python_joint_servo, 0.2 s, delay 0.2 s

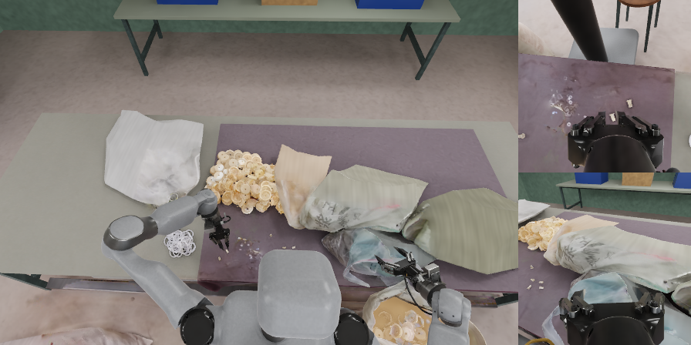R joints -133 52 109 123 49 -33 -52, 295 -444 225, 74 31 -60, 39 -92 0, 88. L joints 131 40 -75 -99 -10 -46 57, 345 208 53, -34 -21 -92, -20 97 -15, 18. Camera -83 27 1350, 55 3 -84, 3 -100 -1
right.servo_j([-2.316, 0.907, 1.908, 2.142, 0.858, -0.576, -0.908])
right.gripper.move(0.088)
left.servo_j([2.279, 0.698, -1.305, -1.725, -0.173, -0.801, 0.994])
left.gripper.move(0.018)

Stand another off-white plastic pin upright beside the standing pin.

left.servo_j([2.452, 0.722, -1.372, -1.498, -0.502, -0.807, 1.318])
left.gripper.move(0.017)
